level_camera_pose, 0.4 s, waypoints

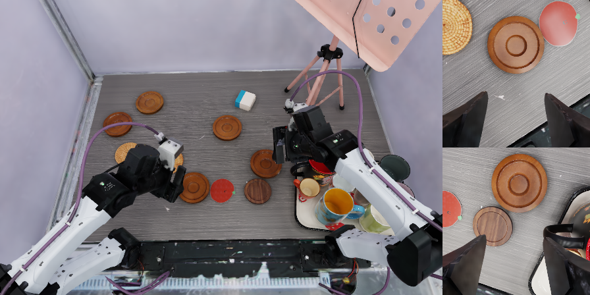R 168 783 430, -28 79 54, 95 17 24, 62. L -159 793 347, 41 73 54, 84 -8 -54, 62. Camera 951, -2 86 50, 100 2 0
R542696357472579554595517524062 L460698337541573554584492446062

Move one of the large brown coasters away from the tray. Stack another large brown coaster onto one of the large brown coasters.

R544712370488596526596505526062 L474713339527593526559505419062
